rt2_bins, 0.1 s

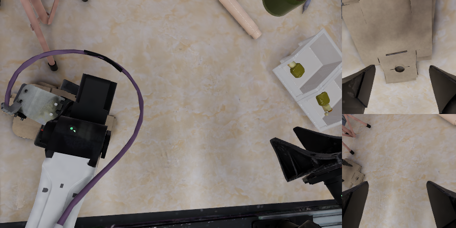R 282 -155 251, 87 37 -33, 22 -88 -43, 91. L 319 251 66, 21 29 -93, 91 -40 8, 85. Camera 302 199 703, 5 -24 -97, -1 -97 24

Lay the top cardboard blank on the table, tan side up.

0 128 128 128 128 128 128 0 128 128 126 127 131 131 31
